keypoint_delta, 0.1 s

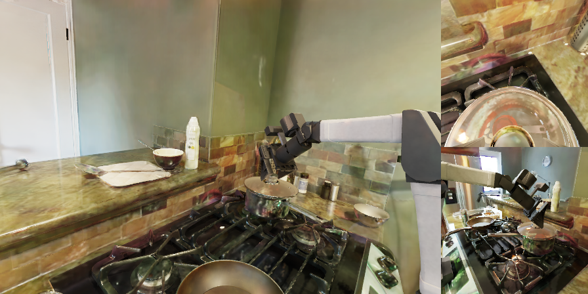R 203 246 731, -34 64 69, 90 0 44, 74. Camera 432, 2 20 98, 100 -8 0

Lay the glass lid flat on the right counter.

R500497500506500503498500498
